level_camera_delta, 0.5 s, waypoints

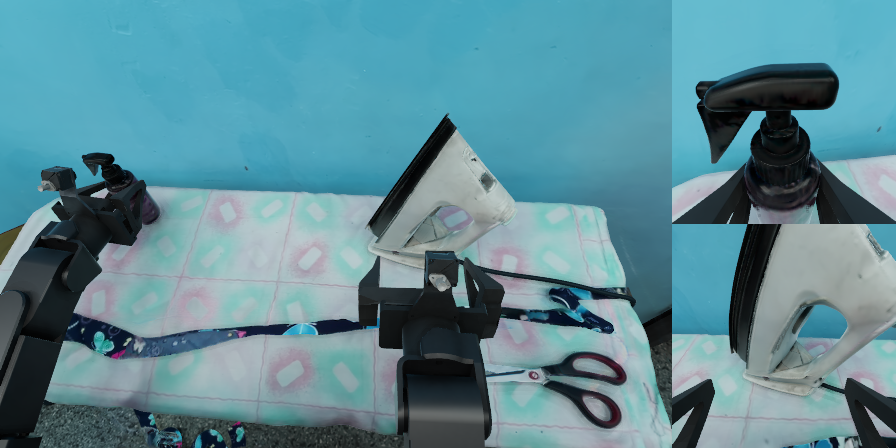R 71 432 204, 5 32 95, 100 0 -6, 99. L -365 479 383, 19 20 96, 98 -1 -20, 43. Camera 560, -6 85 53, 100 7 0

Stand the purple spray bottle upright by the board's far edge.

R500500500 L498502500500500500527
